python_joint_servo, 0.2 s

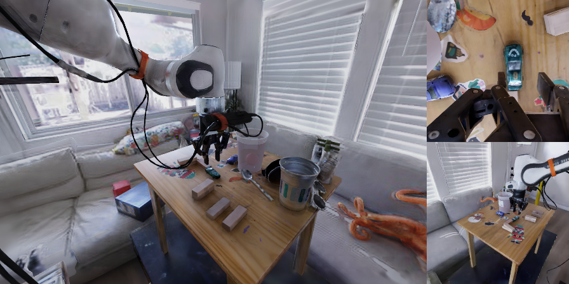R joints -4 3 5 -113 0 116 -74, 572 9 66, 1 1 -100, -97 24 -1, 42. Camera 201 -384 356, 64 66 -38, 71 -70 -2
arm.servo_j([-0.072, 0.059, 0.089, -1.964, -0.002, 2.029, -1.296])
arm.gripper.move(0.042)

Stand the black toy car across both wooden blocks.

arm.servo_j([-0.066, 0.079, 0.094, -1.939, -0.018, 2.010, -1.351])
